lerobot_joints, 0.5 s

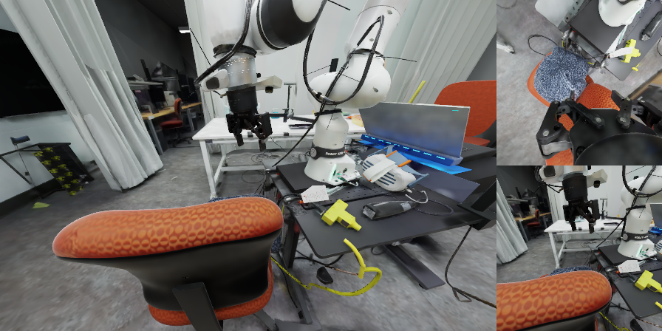R joints 11 -25 1 -155 1 123 -25, -74 330 205, 3 -14 -99, -81 -59 6, 87. Camera -469 408 364, 87 -14 -48, -19 -98 -5
{"j1.pos": 11.2, "j2.pos": -24.6, "j3.pos": 1.1, "j4.pos": -155.0, "j5.pos": 0.8, "j6.pos": 122.6, "j7.pos": -24.7, "grip.pos": 99}

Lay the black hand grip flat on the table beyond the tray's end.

{"j1.pos": 17.6, "j2.pos": -27.9, "j3.pos": 9.1, "j4.pos": -159.6, "j5.pos": -2.6, "j6.pos": 121.0, "j7.pos": -24.1, "grip.pos": 99}
